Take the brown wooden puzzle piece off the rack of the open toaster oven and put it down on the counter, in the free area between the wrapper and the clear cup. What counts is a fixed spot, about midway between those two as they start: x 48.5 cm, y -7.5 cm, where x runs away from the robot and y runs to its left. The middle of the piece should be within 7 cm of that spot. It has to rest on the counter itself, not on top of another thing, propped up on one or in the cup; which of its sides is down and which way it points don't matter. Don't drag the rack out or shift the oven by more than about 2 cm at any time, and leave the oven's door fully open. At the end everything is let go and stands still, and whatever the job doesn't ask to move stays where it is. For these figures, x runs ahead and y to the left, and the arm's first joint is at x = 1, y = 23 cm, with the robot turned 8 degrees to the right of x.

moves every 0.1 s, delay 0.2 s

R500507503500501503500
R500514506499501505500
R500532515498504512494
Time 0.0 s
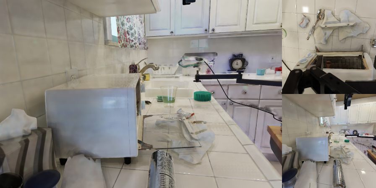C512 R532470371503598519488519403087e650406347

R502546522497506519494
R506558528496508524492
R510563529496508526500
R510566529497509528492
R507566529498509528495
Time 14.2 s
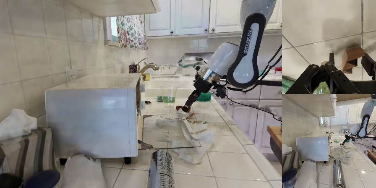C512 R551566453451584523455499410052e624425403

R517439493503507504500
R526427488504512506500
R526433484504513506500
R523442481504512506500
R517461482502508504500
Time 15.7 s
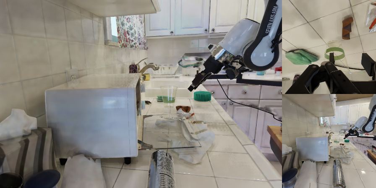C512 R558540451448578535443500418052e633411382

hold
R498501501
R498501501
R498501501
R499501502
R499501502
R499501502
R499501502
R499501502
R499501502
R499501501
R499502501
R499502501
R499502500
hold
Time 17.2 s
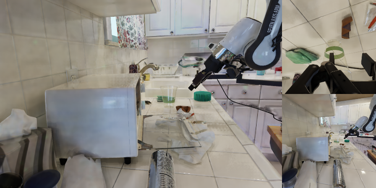C512 R558540450448578535444500417052e633411381

hold
hold
hold
hold
hold
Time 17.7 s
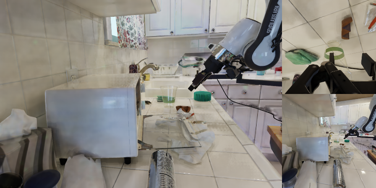C512 R558540450448578535444499417052e633411381

done
